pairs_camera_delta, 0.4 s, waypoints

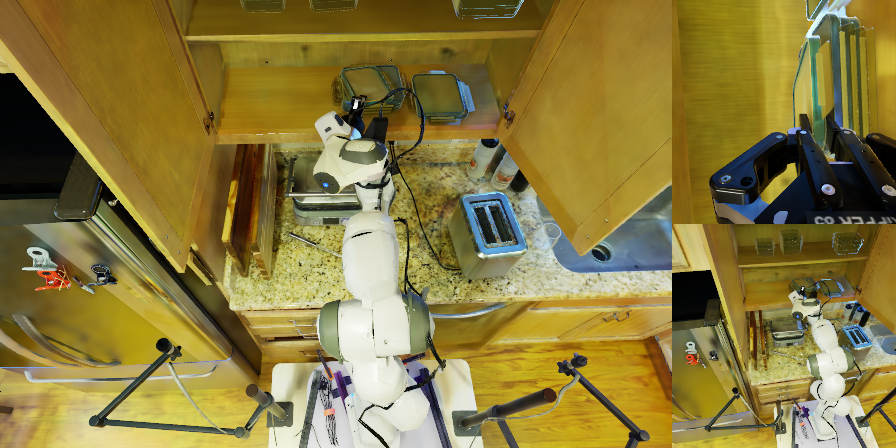R 75 -349 1169, 28 -74 61, -5 62 78, 13. Camera 1414, 0 -51 -86

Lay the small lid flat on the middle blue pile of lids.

position x=+20 y=-26 z=+11 rotation rx=-2.1 ry=+0.0 rz=-0.6 grip=-13
